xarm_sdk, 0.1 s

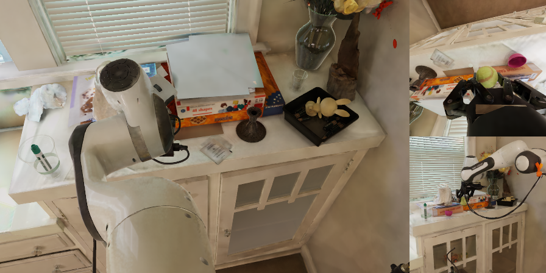R 785 -105 103, 36 -17 -92, 42 91 0, 63. Camera 236 -7 757, 57 -26 -78, -42 -91 0
arm.set_servo_cartesian([784.5, -105.5, 102.9, -179.9, 23.3, 155.3])
arm.set_gripper_position(602)

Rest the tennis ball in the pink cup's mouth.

arm.set_servo_cartesian([806.0, -65.4, 101.9, -179.7, 22.6, 161.4])
arm.set_gripper_position(222)
